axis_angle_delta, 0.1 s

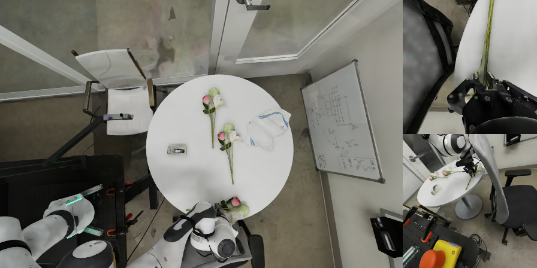R 678 -89 18, -1 2 -100, -1 100 2, 31. Camera 622 292 961, 0 7 -100, 100 -8 0

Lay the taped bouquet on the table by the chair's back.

position: 0.2 -0.1 0.0; rotation: -0.68 -0.56 -0.48 0.7; gripper: 0.0
